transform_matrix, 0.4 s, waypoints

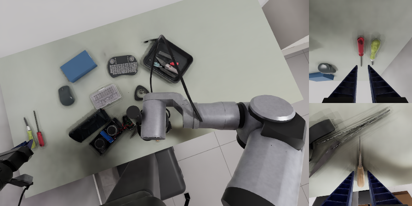R 163 -186 15, -15 3 -99, -21 -98 0, 31. L 297 324 71, 44 -1 -90, 0 100 -1, 26. Camera 214 -191 702, 11 -4 -99, -33 -94 0
right matrix: 0.966 -0.209 -0.152 0.163 -0.207 -0.978 0.030 -0.186 -0.155 0.002 -0.988 0.015; gripper: 0.031
left matrix: -0.900 0.001 0.436 0.297 -0.002 1.000 -0.006 0.324 -0.436 -0.006 -0.900 0.071; gripper: 0.026

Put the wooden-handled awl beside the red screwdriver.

right matrix: 0.966 -0.209 -0.152 0.163 -0.207 -0.978 0.030 -0.186 -0.155 0.002 -0.988 0.014; gripper: 0.032
left matrix: -0.897 0.001 0.442 0.298 -0.002 1.000 -0.005 0.324 -0.442 -0.006 -0.897 0.073; gripper: 0.025
